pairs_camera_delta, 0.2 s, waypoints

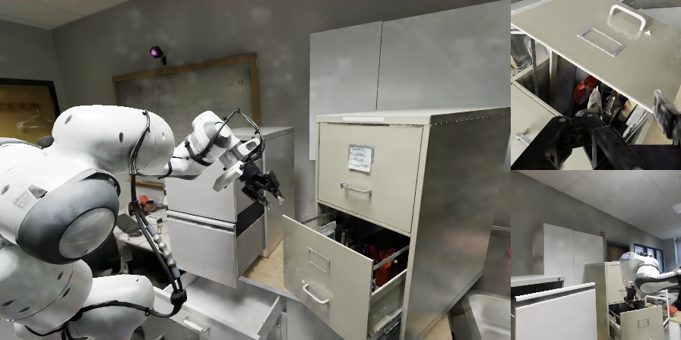R 61 102 787, 65 75 12, -59 40 70, 56. Camera 806, -4 -97 -24

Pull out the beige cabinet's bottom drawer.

position x=+69 y=+6 z=-14 rotation rx=+6.3 ry=+5.2 rz=+15.0 grip=+1
